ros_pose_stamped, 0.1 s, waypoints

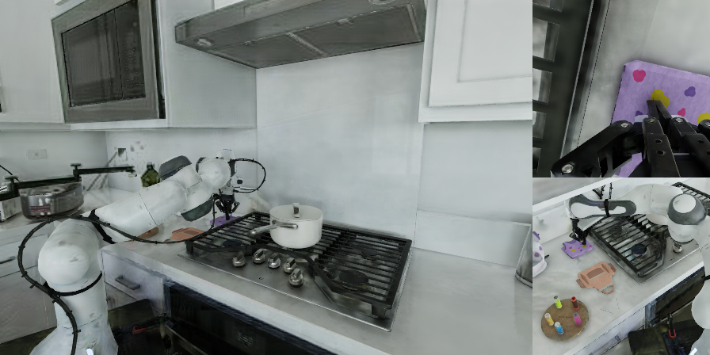R 409 -618 34, -1 0 -100, 79 62 -1, 1. Camera -811 -56 465, 82 -54 -17, -55 -84 -1
pose: {position: {x: 0.4092, y: -0.6184, z: 0.0340}, orientation: {x: -0.438, y: -0.899, z: 0.002, w: 0.005}}
gripper: {position: 0.0009}

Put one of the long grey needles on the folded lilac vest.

pose: {position: {x: 0.4092, y: -0.6184, z: 0.0337}, orientation: {x: -0.435, y: -0.900, z: 0.002, w: 0.001}}
gripper: {position: 0.0228}
